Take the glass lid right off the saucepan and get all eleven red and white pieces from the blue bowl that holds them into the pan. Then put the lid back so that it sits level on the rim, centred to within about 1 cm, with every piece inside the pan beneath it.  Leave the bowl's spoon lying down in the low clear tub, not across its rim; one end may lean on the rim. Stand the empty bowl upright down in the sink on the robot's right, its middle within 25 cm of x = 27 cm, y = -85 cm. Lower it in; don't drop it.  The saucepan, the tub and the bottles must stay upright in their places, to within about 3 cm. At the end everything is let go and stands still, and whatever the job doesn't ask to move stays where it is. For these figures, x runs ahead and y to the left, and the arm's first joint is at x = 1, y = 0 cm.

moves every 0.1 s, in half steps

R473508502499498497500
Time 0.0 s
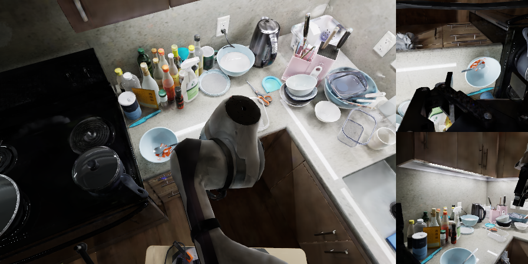C563 R502675316480597511407485466085e530608189

R447514502
R397526507499494494500
R359536512497492493500
R331544516495490492500
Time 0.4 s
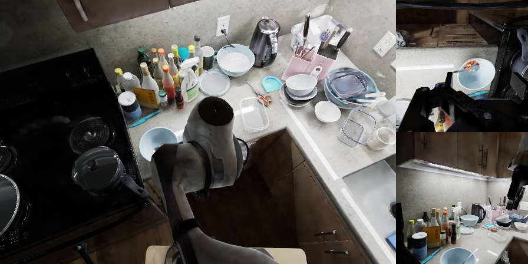C563 R488679316483598509408488462085e528606192

R321548519495490492500
R318546524495490492500
R317544526495492492500
R316544528495492492500
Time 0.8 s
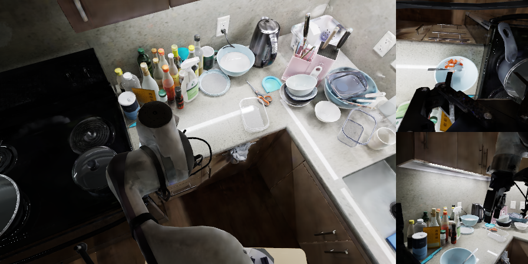C563 R462687316488599507411492456085e523604204

R317544531494492491500
R319544532495490490500
R319544534495490490500
R315546537495490490500
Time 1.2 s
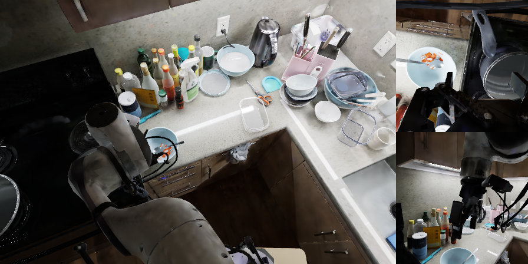C563 R436693317493600504414495450085e514604221

R314546536495490490500
R314546536495492490500
R317546533493492489500
R346540529492494490500
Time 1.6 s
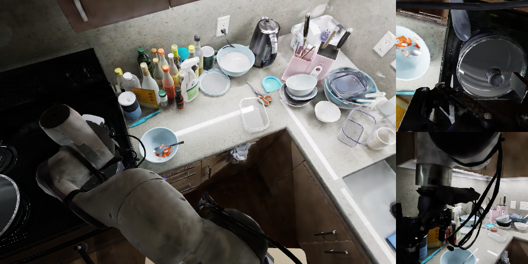C563 R410700319497600502417499444085e503609240

R370532528494496491500
R419518525495500492500
R457506520496502495500
R484496514
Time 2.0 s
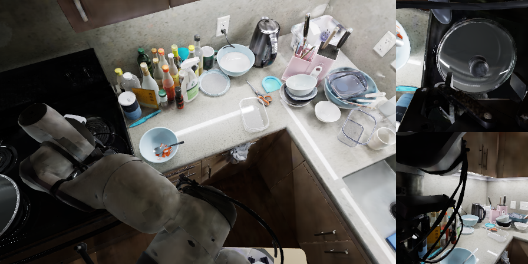C563 R397705322498600500418499442085e495617251

R496490510
R501490506
R503492502
R502496501
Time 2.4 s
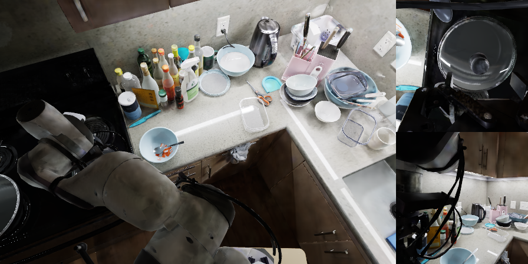C563 R397704323499600500418499443085e494617252

hold
hold
hold
hold
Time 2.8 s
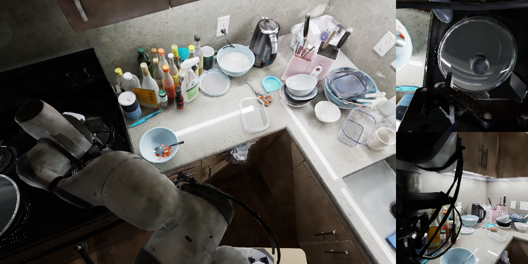C563 R397704323500600499417500444085e494618252

hold
hold
hold
R494518501500500500476
R487538502501500498476
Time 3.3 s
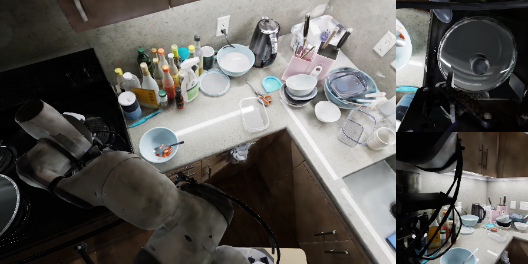C563 R396704323500600499417500444083e494618252

R479570504500500500479
R471594505502500501488
R471592508
R480584509
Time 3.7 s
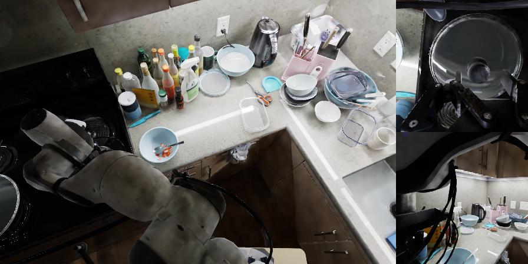C563 R393716322502600498418501443061e490622256

R490562508
R496546507
R501526506
R502514504
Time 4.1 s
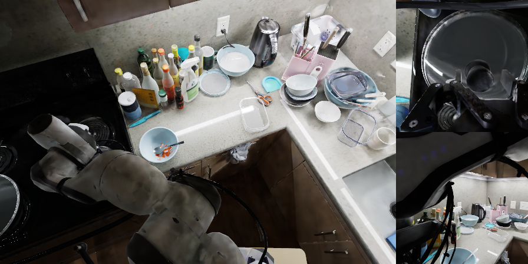C563 R392723323502600498418500443061e488624259

R502506504
R502504504
R503504502
R504504500
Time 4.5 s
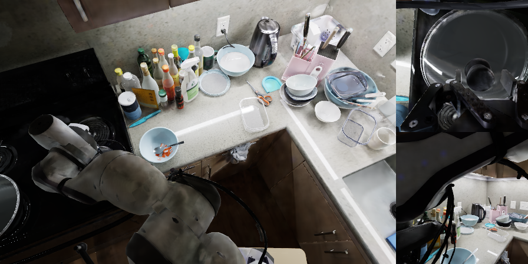C563 R392724324500600499418500443061e488624259

R507500497
R507496497
R507494497
R504494498
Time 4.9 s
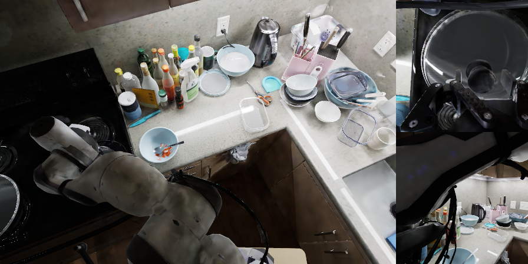C563 R392724323500600500418500443061e489624258

R501496498
hold
hold
hold
hold
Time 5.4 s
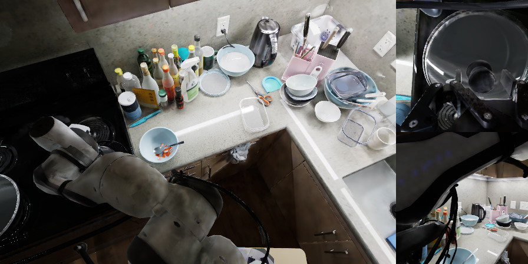C563 R393723323500600501418501443061e489623257

R497502501497500501460
R497502501497500501460
R497502501497500501460
R497502501497500501460
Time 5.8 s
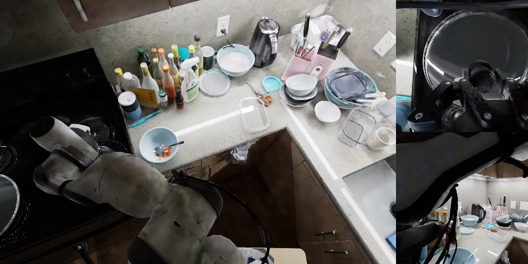C563 R393723323500600501417501444037e489623257

R497502501497500501460
R497502498497500501466
R498474499497500501466
R498446499497500501466
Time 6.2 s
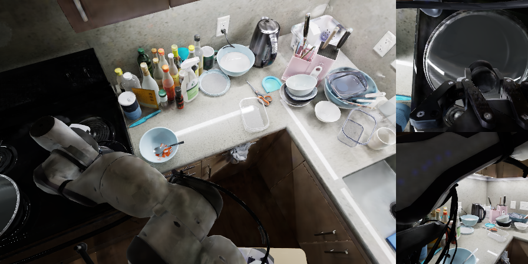C563 R393723323500600500417500444034e490623257

R528414515498494499490
R560384532500490500490
R609402555500484500490
R649432571501480498490
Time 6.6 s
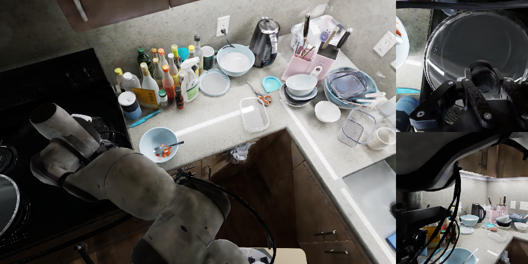C563 R400712329499600499419499441034e493620256

R674468576501478498490
R683494573501476498490
R680502566501474498490
R673502566502474501490
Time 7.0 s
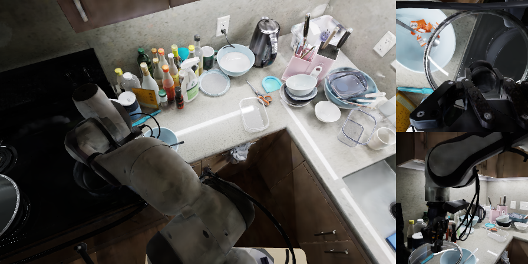C563 R426712343501600498425499434034e502616255

R667498565503474502490
R663496567505474503490
R662496569506474501490
R662496569506474501490
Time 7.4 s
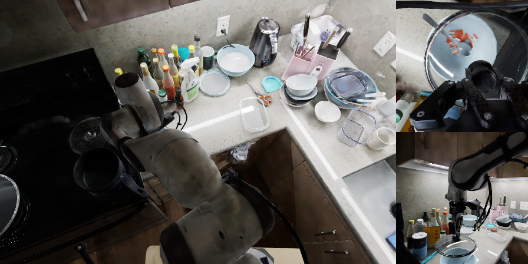C563 R448715353501600497431499428034e508614255

R661496571506472501490
R658498571505472503490
R657498573505474503490
R654500578503474502490
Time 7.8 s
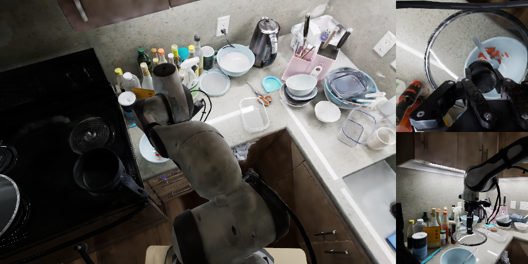C563 R477716365501600498440499420034e515615258

R653506583503474502490
R648508591503472502490
R637536591503474502490
R626562589502476504490
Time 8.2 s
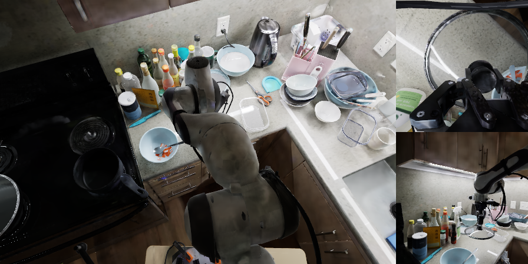C563 R502720375502600498449499414034e520618263

R589608573502480504490
R558640559503484502490
R523658542503488502490
R503660530503490502490
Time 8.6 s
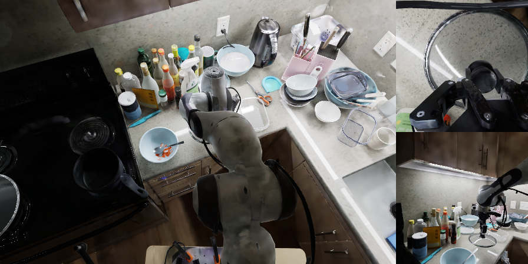C563 R512742381500600498453498412034e524626273

R495624523504492500490
R497590520506492499490
R500550519506492499490
R502526520507492497490
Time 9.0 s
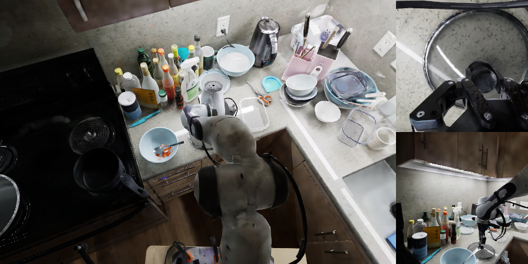C563 R511759382498600498453497412034e524633280

R503506518505494496490
R503502514503494495490
R503502511502494497490
R503502511502494497490
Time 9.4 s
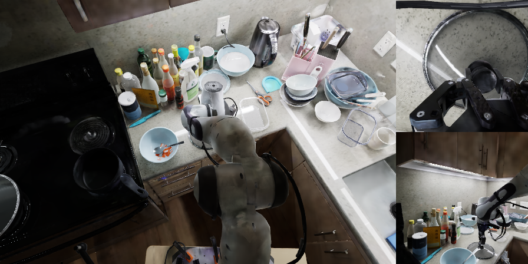C563 R511759382499600499453498412034e524634280

R503502511502494497490
R503502511502494497490
R503502511502494497490
R501500510
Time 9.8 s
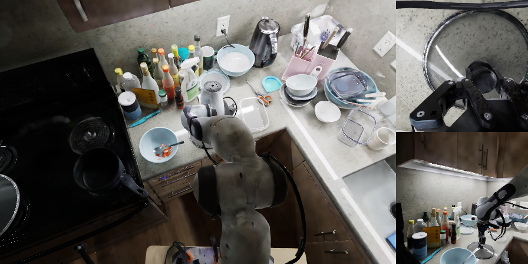C563 R511759383500600499455499411034e524634281

R500500507
hold
hold
hold
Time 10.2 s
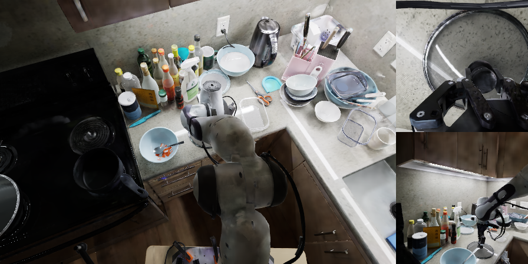C563 R511759384500600500456500410034e524635281

hold
hold
R501500498500500500521
R501500498500500500521
R501500498500500500521
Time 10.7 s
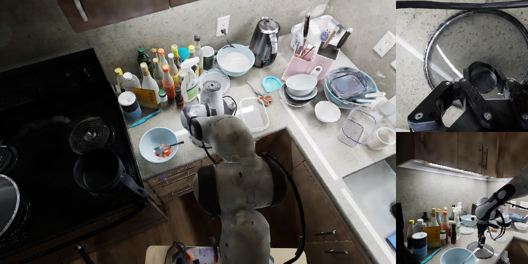C563 R512759384500600499456500410045e524635281

R501500498500500500515
R498472499500498500506
R498444499
R496394495500494500500
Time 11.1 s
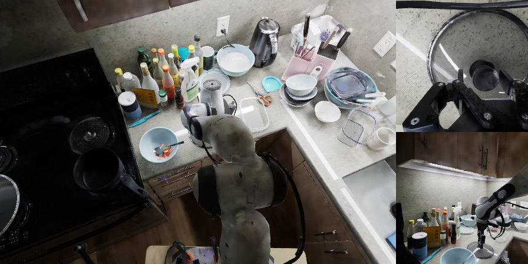C563 R512757385501600501457501410055e524634280

R494350487497492501500
R463332461495482497500
R430332438494474494500
R387382412493468489500
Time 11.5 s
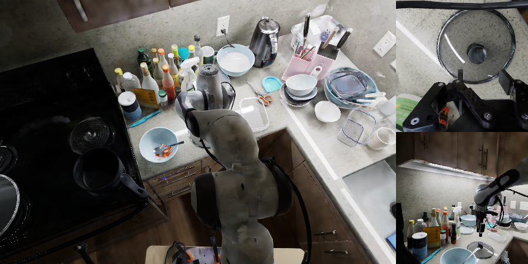C563 R507735385502600502465502406055e522626273

R362432392492462483500
R350480377491460480500
R350502370492460479500
R359508374492464479500
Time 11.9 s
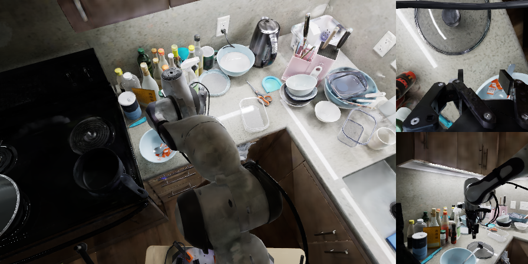C563 R482730372511599501487502401055e514621266

R366504378494466480500
R395498396495472481500
R419494410496478483500
R461492438497490489500
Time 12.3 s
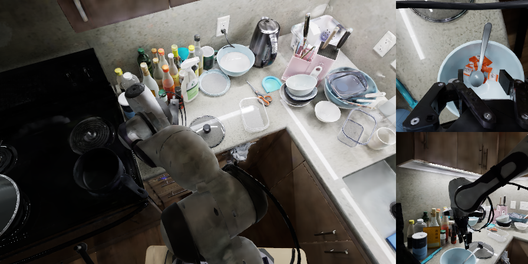C563 R462732360518598502505501400055e507620263

R493490458498498492500
R514488473499504494500
R521488478498506496500
R519488477498506496500
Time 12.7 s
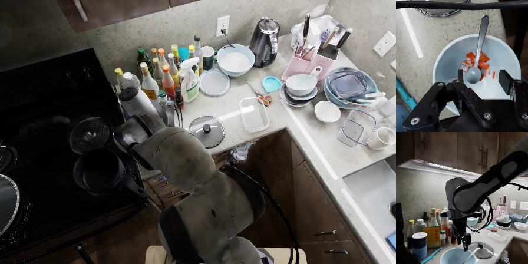C563 R461732358519598502507501400055e506620263

R517488476498506496500
R514488478
R506492483
R503496488
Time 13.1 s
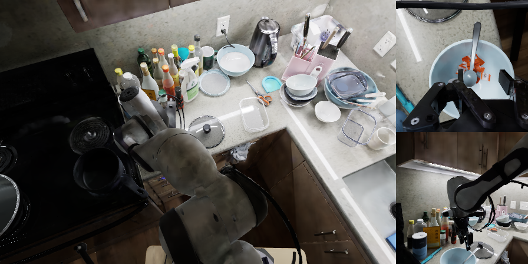C563 R463731356521598501505500400055e507618261

R499500494
hold
R498504503
R498502503
R497502505
R497502505
R497502505
R497502505
R497502505
R497502505
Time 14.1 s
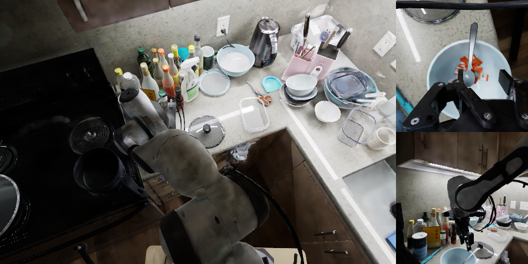C563 R463730355521598501505500400055e507618260

R502526508500500500481
R505548510500502500481
R514586516500506500483
R519614519502508501493
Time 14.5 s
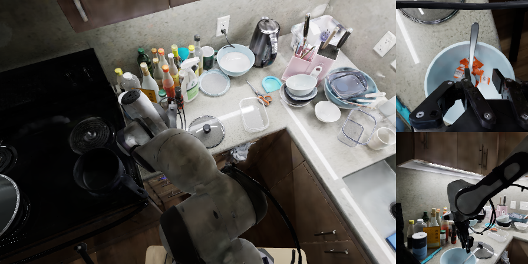C563 R464736355522598500503499400036e507620263

R520616517502506501500
R519604512
R514574508
R507552507
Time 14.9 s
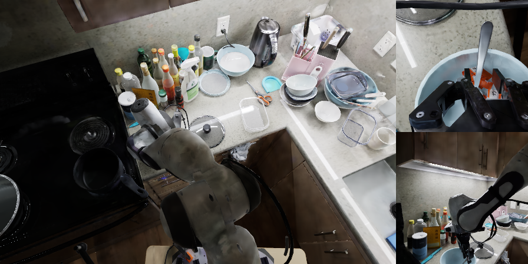C563 R467752356522598498502498400036e506625269

R506526506
R504512505
R502504504
R502502504
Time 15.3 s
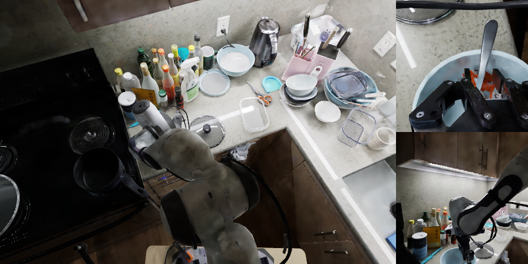C563 R467754357522598498501498400036e506626271

R502502504
R503502502
hold
hold
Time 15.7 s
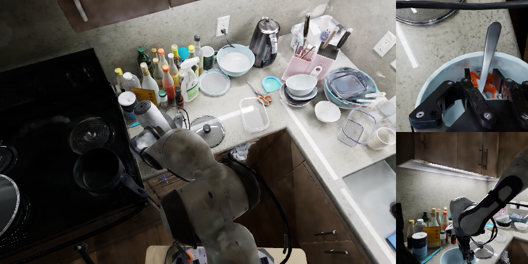C563 R468754357521598500501499400036e506626271

hold
R498496496
R499496497
R501496498
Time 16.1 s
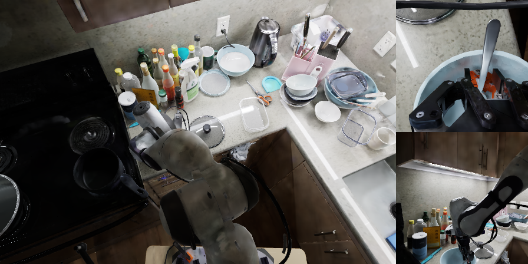C563 R467754357521598500501500400036e506626270

R503496499
hold
hold
hold
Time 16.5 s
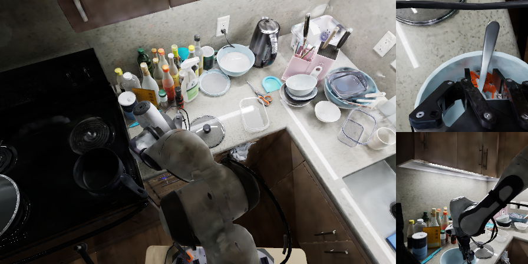C563 R467754357521598500501500400036e506626270

hold
hold
R500500500499500502464
R500500500499500502464
R500500500499500502467
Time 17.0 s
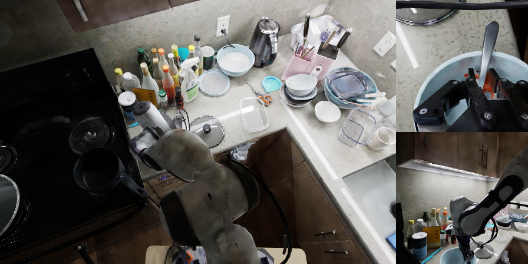C563 R468754357521598500501500400020e506626270

R500500500499500502476
R500500500499500502485
R500500500499500502490
R500500500499500502490
R498500499499500502490
R498472499
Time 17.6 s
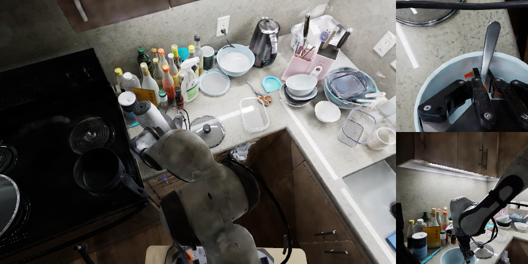C563 R468754357521598500501500400010e506625270

R497446498
R498394499
R501352494
R534340502497510501490
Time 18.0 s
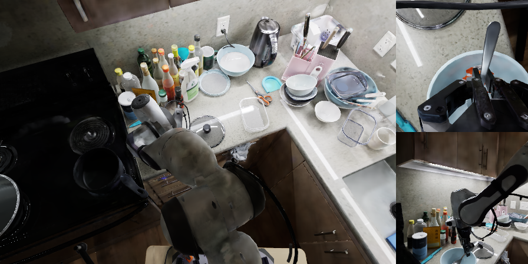C563 R468741358520598501500501400010e508621265

R568342511499522502490
R614398525501540506490
R648452537501552506490
R667498542502562508490
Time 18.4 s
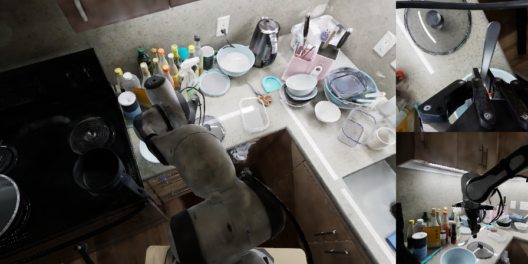C563 R485724363518598500481504402010e513615258

R671524542502568508490
R663532544504572509490
R656532549505572510490
R651532556508574510490
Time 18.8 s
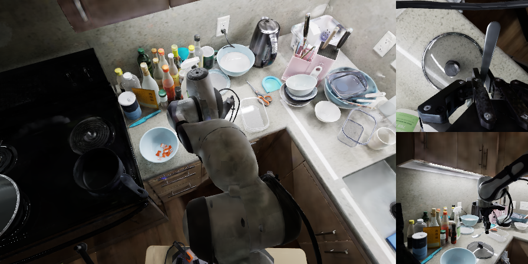C563 R513727368513599496448504415010e520616260

R651530560508574510490
R651528567508574510490
R653528573508572510490
R655530577508572510490
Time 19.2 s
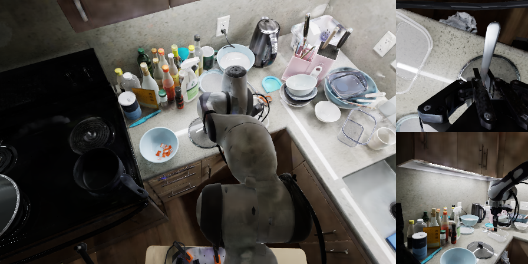C563 R539729374507600497420504440010e527619264

R656532579506572509490
R654534581506570509490
R653534580506568509490
R626532573505556508490
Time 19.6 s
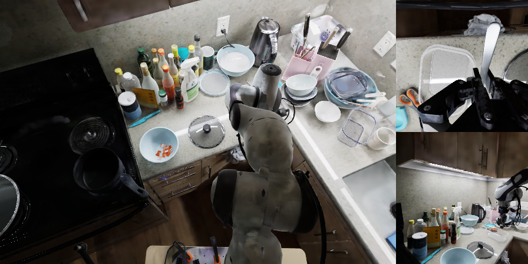C563 R564732382502600500404502472010e534625271

R604528564503546507490
R557522549500528504490
R519516538496516502490
R495510527494508501490
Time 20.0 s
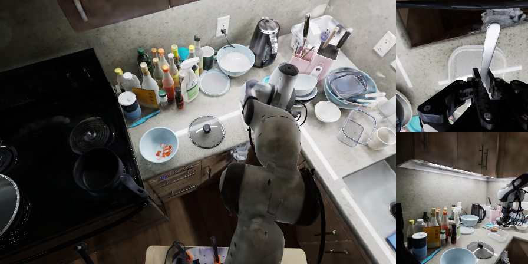C563 R576735387501600503401501486010e539631276

R486508519494504501490
R486508515494502501490
R487508510
R491508511
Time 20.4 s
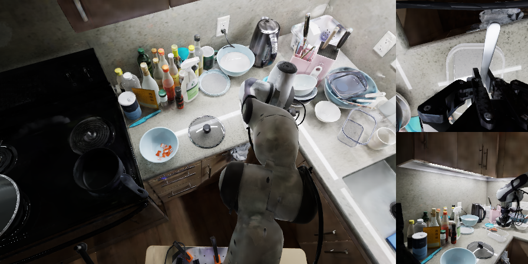C563 R574735388500600501401500487010e538632277

R495506511
R500502507
R503498502
R503496499
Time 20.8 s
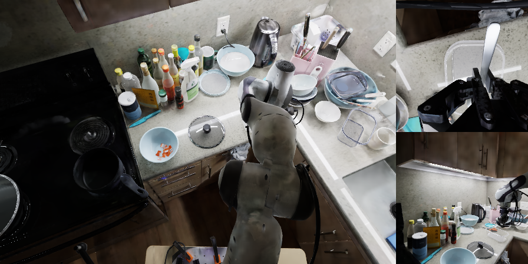C563 R574736389500600500401500487010e538634279

R502496497
R499498497
R498500496
R498500496
R498500496
R498500496
R500500496
R500500496
R498520511
R496542526
R495582535
